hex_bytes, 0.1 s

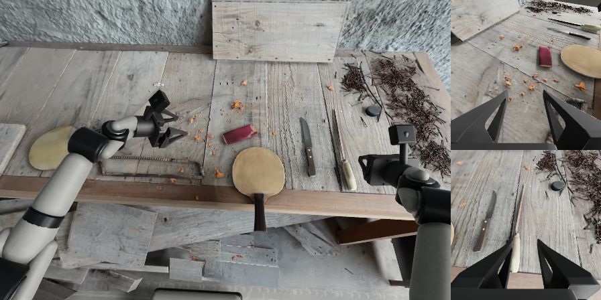R 372 542 265, -1 71 71, 100 0 1, 42. L -150 548 386, 73 56 39, 47 0 -88, 63. Base. Camera 624, -2 88 48, 100 2 0

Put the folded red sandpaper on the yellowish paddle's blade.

80080080080080080087580080080080080080049A8097C2800
